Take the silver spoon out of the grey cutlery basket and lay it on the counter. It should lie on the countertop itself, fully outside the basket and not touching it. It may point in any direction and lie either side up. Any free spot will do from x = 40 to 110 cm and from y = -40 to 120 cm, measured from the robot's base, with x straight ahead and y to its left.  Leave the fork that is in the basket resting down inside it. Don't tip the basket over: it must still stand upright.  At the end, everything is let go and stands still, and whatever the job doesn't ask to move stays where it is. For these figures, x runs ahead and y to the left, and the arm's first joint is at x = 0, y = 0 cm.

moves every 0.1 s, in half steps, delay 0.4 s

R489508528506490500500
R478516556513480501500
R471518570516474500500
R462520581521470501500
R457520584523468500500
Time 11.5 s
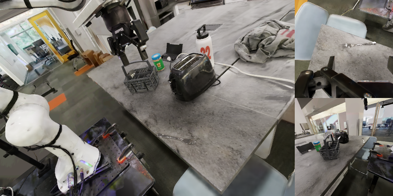C536 R474548357503595469419520554088e360472335

R457518578523470500500
R458520580523468502500
R456524582523468502500
R458524582523468502500
R459526584523470502500
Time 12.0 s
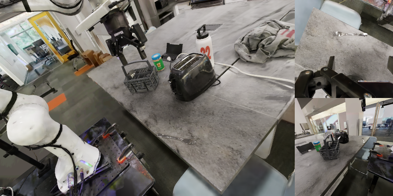C536 R470553372506598479410514542088e359472333

R457528584524470504500
R457528584526470503500
R457530586526470505500
R459530586526472505500
R459530586526472505500
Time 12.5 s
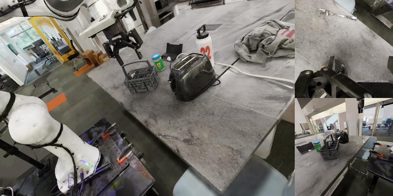C536 R463558387507600493404508526088e357473331

R471522560519480503500
R473524561520480505500
R473526568520480505500
R468532579522478506500
R477526560516484506500
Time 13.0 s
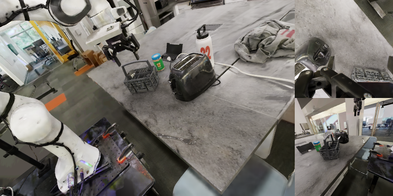C536 R456563402504600506401503512088e358473329

R478530562516484506500
R479532568521484507500
R475536577523484508500
R473542584523484508500
R474546586523486508500
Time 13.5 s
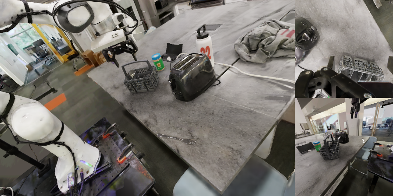C536 R451568413500599516400500501088e361472329

R474546586523486508500
R482536563518490505500
R484536562518492505500
R483536567520492505500
R477540577522492506500
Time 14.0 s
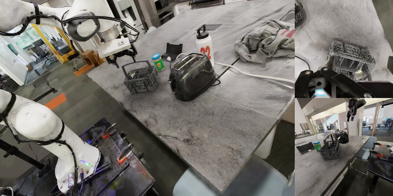C536 R444575429492595530401495491088e367472334

R476548581524494506500
R479552582524496504500
R481556582524496504500
R491542558517498502500
R493542560517500502500
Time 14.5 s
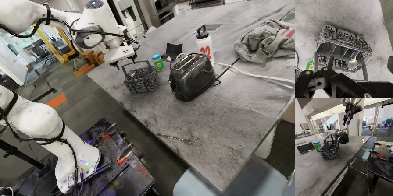C536 R439581441487591540401492486088e372471340

R496540568521502502500
R492544579525502501500
R500536560518502499500
R501544564518504499500
R501546570522506498500
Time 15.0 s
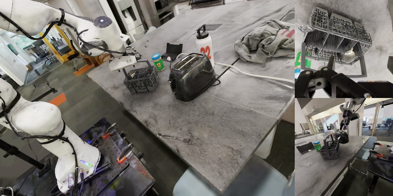C536 R433590454482583553402489484088e377472351

R500548575526506497500
R502542560520504497500
R504540553514502496500
R503534551510502497500
R503528549510502497500
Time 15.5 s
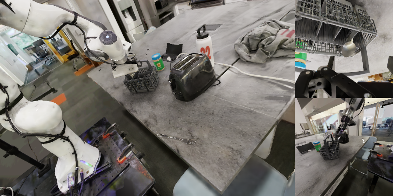C536 R430598465483574565402489486088e379474362

R502524545508500498500
R500522539508500498500
R503518534508500498500
R502514531506500498500
R504512528506500498500
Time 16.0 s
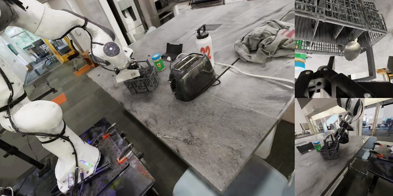C536 R429605472485570570401491488088e381477371

R502512529506500498500
R502512529506500498500
R502508522
R503504518
R504500515
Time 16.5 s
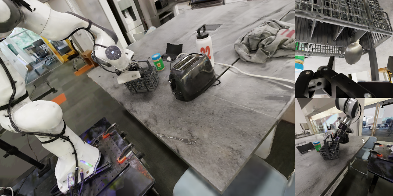C536 R428608476485569571401491488088e381479376

R504498514
R504498514
R503500510
R502502506
hold
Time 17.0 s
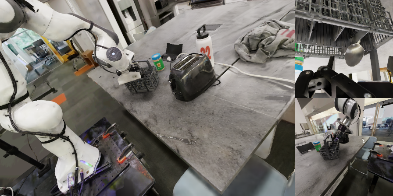C536 R428609477486568572401491488088e382480378

hold
hold
hold
hold
R497508513500500500476
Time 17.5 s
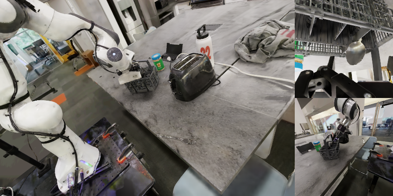C536 R428609478486567573401492488088e382480379

R493518527500500500476
R492526538500500500479
R491534544500500500489
R494532539
R497530534
R499522527
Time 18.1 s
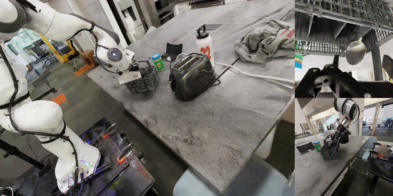C536 R428610480486567573401492488070e382481380

R501514520
R504508514
R502504508
R503502503
R501502502
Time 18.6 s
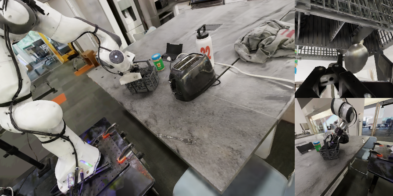C536 R426615487485567573401492488064e383485386

hold
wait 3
R502502499498500499460
R502502499499500498460
R502502499499500498460
R502502499498500501460
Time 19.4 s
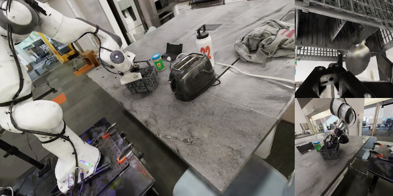C536 R426615488485567573401492488064e383485388

R501490489500500492460
R501478481502500485460
R493456467505500472460
R481436453507500465490
R470400444509500466490
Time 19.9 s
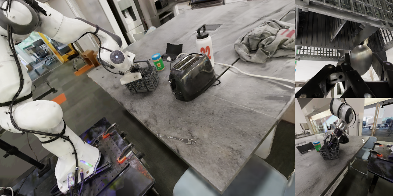C536 R426615488486567573401492487042e382485387

R465368441512500468490
R469338448513500478490
R475324453513500486490
R479364462511500495490
R481396468508498498490
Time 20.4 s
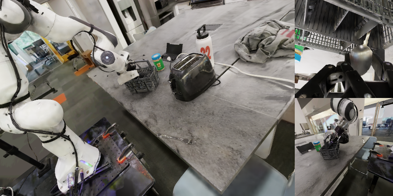C536 R426609485498567574401511488042e379482382

R481426470
R483456476
R482474480
R485486483
R487492483
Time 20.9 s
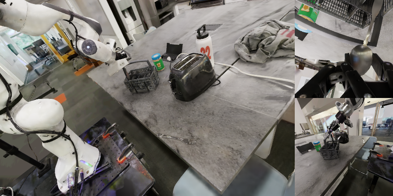C536 R424584481506562578403521491042e375473363

R488492485
R488490487
R491490488
R494490491
R496494493
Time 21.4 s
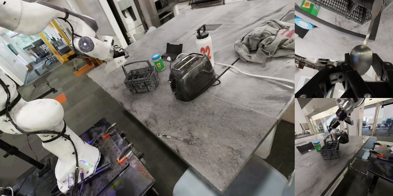C536 R424582481505562578403521490042e374473359

R499498496
hold
hold
R503502503
R503502503
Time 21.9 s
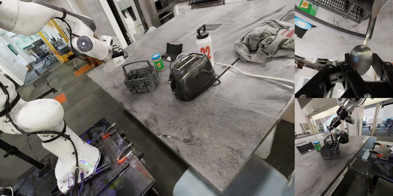C536 R422580479504562578402520490042e373472357

R483500521496512509490
R465500539491524521490
R449500557487534528490
R444502569484538531490
R448512574482540532490
R457520570483538528490
R472524557485530523490
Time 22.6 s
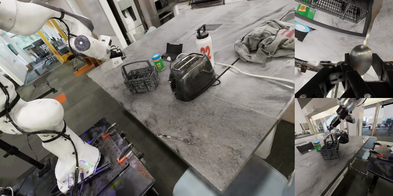C536 R418579481505564576401511498042e372472358

R481526551487528520490
R488526541490524517490
R488524539490524517490
R485524535492522517490
R481526536490524517490
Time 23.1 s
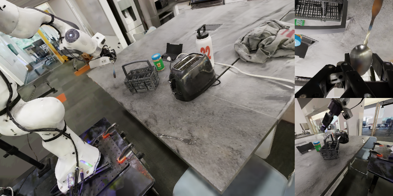C536 R407579491508573568402495517042e370473364

R481530528490522515490
R477534531487526520490
R484532523488524518490
R477538531485528523490
R471544537483532528490
